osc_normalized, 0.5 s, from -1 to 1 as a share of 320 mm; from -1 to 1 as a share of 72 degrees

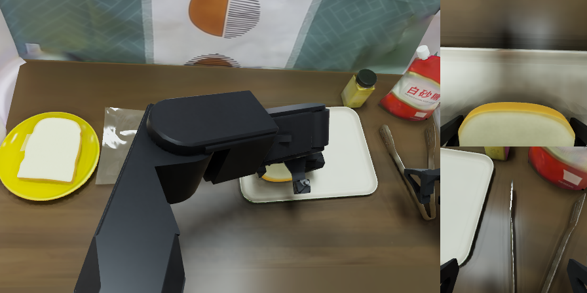R 399 -377 96, 67 16 -72, 23 -97 0, 99. L 427 -91 16, -18 -1 -98, -8 100 0, 93. Camera 138 115 760, 42 -9 -90, -4 -100 8

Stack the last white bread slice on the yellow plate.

[0.000, 0.000, 0.000, 0.000, 0.000, 0.000, -0.99, -0.036, 0.045, 0.160, 0.002, -0.006, 0.132, -0.66]
